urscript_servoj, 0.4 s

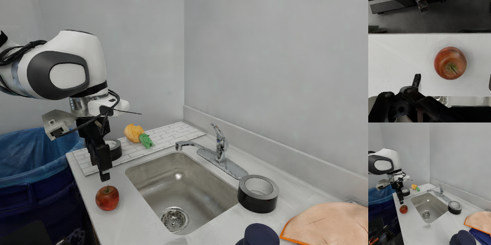R joints 2 -13 24 -159 10 145 27, 341 156 123, -3 -1 -100, 16 99 -1, 88. Camera 165 -341 455, 65 66 -37, 71 -70 -1
servoj([0.0369, -0.2251, 0.4190, -2.7711, 0.1658, 2.5304, 0.4738])
rq_move(0)

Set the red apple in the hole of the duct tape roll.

servoj([0.0365, -0.2259, 0.4343, -2.7850, 0.1700, 2.5761, 0.4836])
